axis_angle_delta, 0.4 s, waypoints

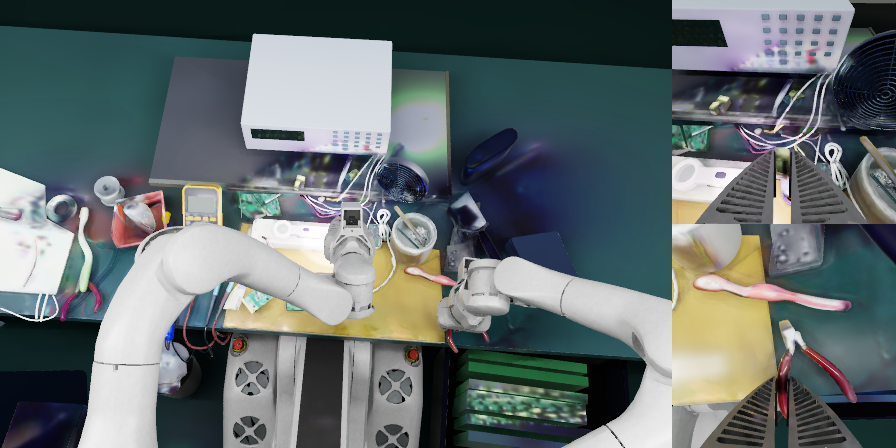R 389 -275 43, 5 -1 -100, -9 -100 0, 12. L 597 -36 115, 69 5 -72, 6 -100 -1, 17. Camera 58 -17 1316, 40 0 -92, 5 -100 2

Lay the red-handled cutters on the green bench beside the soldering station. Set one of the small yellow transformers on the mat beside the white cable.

right position: 2.5 -6.7 0.4; rotation: 0.52 -0.82 -0.24 0.3; gripper: 0.0
left position: -9.9 -8.2 -1.9; rotation: -0.01 0.00 -1.00 20.2; gripper: 0.0
